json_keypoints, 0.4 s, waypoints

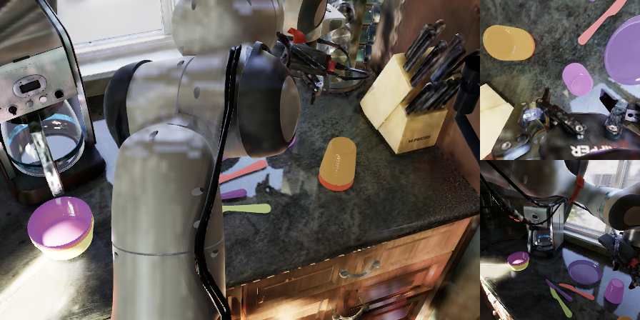R 619 -373 134, 1 1 -100, 58 82 2, 88. Camera -201 -12 860, 67 -20 -72, -29 -96 0
{"arm": {"points": [617.2, -374.9, 253.8, 587.2, -417.3, 132.8, 649.8, -329.2, 134.8]}}

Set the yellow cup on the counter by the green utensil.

{"arm": {"points": [485.3, -433.8, 269.6, 465.8, -484.2, 149.6, 503.1, -382.8, 149.7]}}
